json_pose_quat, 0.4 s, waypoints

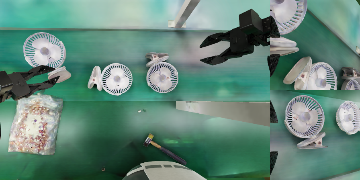R 465 -195 194, -3 55 -84, 100 -4 -6, 51. L 387 397 156, 44 -58 -68, -86 -49 -14, 28. Camera 278 92 782, 7 -3 -100, 0 -100 3
{"right": {"position": [0.465, -0.195, 0.194], "rotation": [0.217, -0.695, -0.660, -0.185], "gripper": 0.051}, "left": {"position": [0.387, 0.397, 0.156], "rotation": [0.142, 0.777, -0.486, 0.375], "gripper": 0.028}}

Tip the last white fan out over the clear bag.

{"right": {"position": [0.466, -0.195, 0.195], "rotation": [0.216, -0.695, -0.660, -0.185], "gripper": 0.052}, "left": {"position": [0.441, 0.374, 0.117], "rotation": [0.249, 0.825, -0.329, 0.385], "gripper": 0.000}}
